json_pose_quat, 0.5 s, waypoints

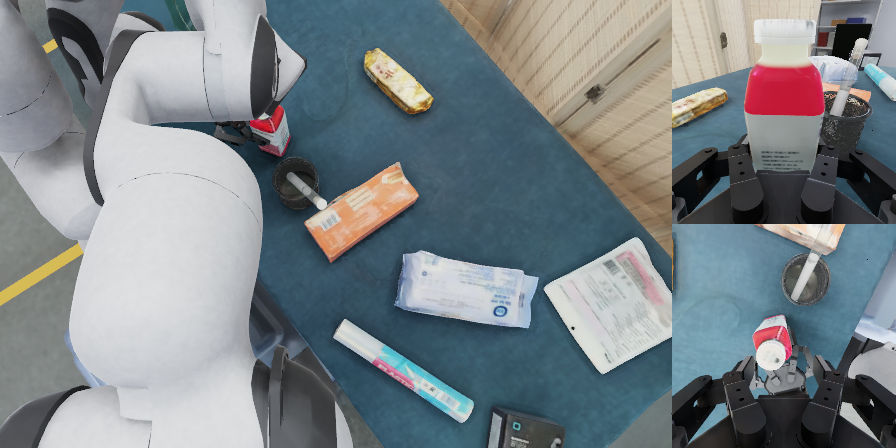R 289 205 231, -3 3 -100, -94 -33 1, 62. L 301 221 85, 52 -80 -30, -84 -55 0, 52. Camera 189 -159 969, 11 15 -98, 80 -59 0
{"right": {"position": [0.289, 0.205, 0.231], "rotation": [0.005, -0.816, 0.578, 0.020], "gripper": 0.062}, "left": {"position": [0.301, 0.221, 0.085], "rotation": [0.282, 0.709, -0.383, 0.521], "gripper": 0.052}}

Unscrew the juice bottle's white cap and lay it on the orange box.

{"right": {"position": [0.303, 0.217, 0.237], "rotation": [-0.001, -0.718, 0.696, -0.002]}, "left": {"position": [0.299, 0.221, 0.082], "rotation": [0.285, 0.708, -0.390, 0.515], "gripper": 0.012}}
